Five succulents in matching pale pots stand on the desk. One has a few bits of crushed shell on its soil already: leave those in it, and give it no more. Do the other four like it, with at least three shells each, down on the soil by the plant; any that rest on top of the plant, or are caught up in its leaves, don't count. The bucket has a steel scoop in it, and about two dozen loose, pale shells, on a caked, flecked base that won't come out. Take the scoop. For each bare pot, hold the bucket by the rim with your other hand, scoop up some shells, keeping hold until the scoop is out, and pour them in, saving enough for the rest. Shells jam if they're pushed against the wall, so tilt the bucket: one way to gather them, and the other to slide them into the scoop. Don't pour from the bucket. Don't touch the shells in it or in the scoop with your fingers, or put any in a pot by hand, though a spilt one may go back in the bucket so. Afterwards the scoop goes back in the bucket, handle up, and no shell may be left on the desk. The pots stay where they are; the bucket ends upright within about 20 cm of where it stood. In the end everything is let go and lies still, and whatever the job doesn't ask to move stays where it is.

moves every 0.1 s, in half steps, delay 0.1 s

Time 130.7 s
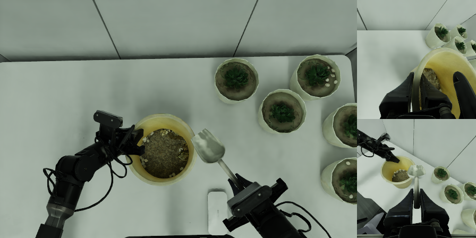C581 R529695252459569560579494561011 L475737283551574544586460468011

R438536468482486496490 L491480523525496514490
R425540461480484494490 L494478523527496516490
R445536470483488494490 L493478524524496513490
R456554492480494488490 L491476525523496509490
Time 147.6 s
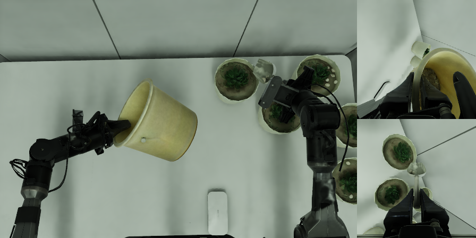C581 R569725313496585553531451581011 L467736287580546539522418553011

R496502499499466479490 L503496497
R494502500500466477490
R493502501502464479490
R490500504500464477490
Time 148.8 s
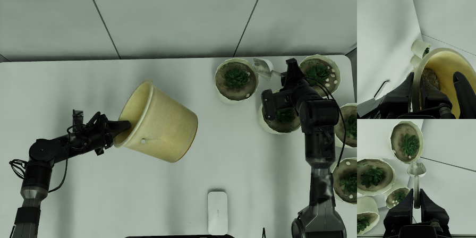C581 R569723317495582558470444577011 L467735287580546538522418553011

R493486459507520518490 L496502501504504516490
R495486455508530528490 L497502503507504518490
R496488453507534533490 L500504503507506521490
R496488453507536535490 L500504503510508524490
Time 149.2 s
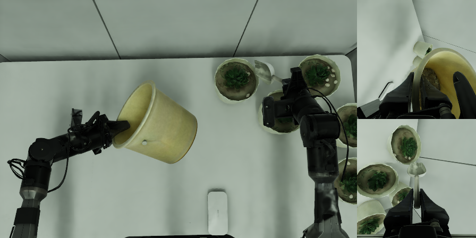C581 R569721312495578562484438577011 L466735287578551537529419550011

R495488452507536535490 L500502506511508526490
R492488452505536537490 L500504506515508527490
R492484452502536537490 L499506507518508530490
R487478443501536538490 L500506508524510533490
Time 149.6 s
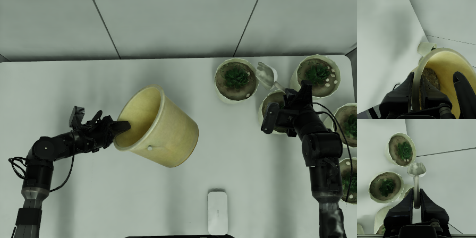C581 R569719305495575566512434574011 L467735286573558535542421544011

R482472436498534538490 L500504514528512537490
R471468428497530537490 L498502516531514534490
R461466423495524535490 L498500518531512531490
R460474427493518530490 L497500517528510526490
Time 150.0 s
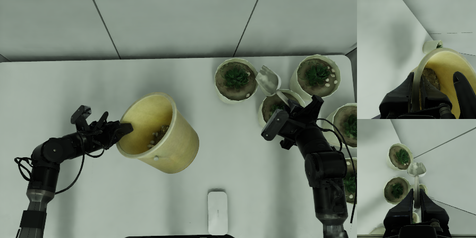C581 R567713296494572569539438568011 L468736285567566534559425530011

R461478423490516530490 L498498518527508524490
R457480419488514528490 L498498518527508522490
R454478413487514530490 L498500518528508523490
R465488436490510521490 L497500520522504517490
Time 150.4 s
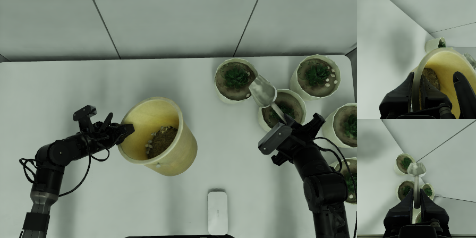C581 R562707286490571570555446563011 L468736285563569536569429516011

R467490435488508520490 L496502518522504517490
R463488427487508524490 L497504517522506517490
R454484416484510527490 L498504516527508522490
R463488430487506521490 L497504514522506517490
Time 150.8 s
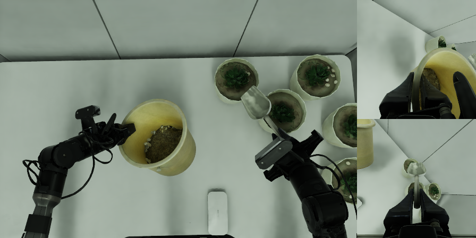C581 R557702277485571569565455561011 L469736286560570538574433505011

R460490430487506521490 L497504514524506519490
R456490426486506522490 L497504517525506520490
R447488417484506527490 L498504516528508523490
R463494433486504520490 L497504517524506519490
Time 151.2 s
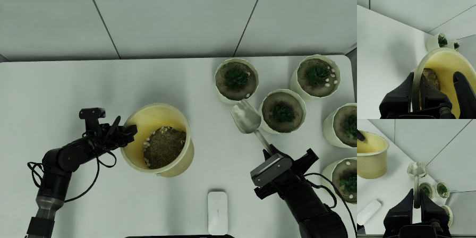C581 R550698267479571567574466559011 L470737285558571540579439494011

R455500440484502518490 L497504517525508520490
R443506441480500520490 L498504516527508524490
R436508440479498521490 L498502516528510526490
R431512441480494517490 L498502516528508526490
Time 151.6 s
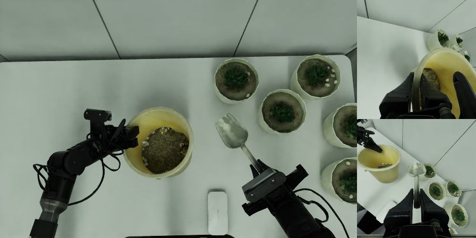C581 R542696259472572563578479559011 L472738285555572542583447482011

R426516447481490513490 L498502516528508526490
R421522448479488510490 L498500516529506524490
R441522460483490505490 L496498518525504520490
R441532463480490503490 L496498518525504520490
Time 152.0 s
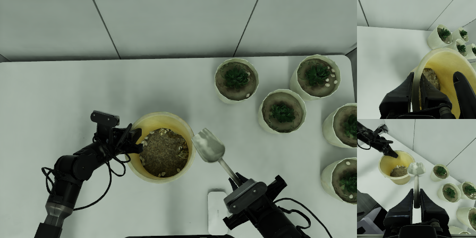C581 R530697252463573557577490563011 L473739284551574545586457472011

R434540461479488498490 L496496518525502520490
R424548457476486498490 L497496517528504523490
R444540465480490497490 L494494520525502517490
R455552485480494491490 L493492521522500514490
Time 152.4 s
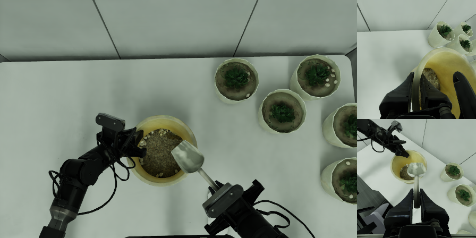C581 R519701248459577549573496568011 L474740283547575547588466466011

R460566502480494488490 L491490523520498512490
R462574509480496486490 L491488525520498509490
R463578517480496486490 L491488525518498507490
R463574519485496487490 L491490525517498506490
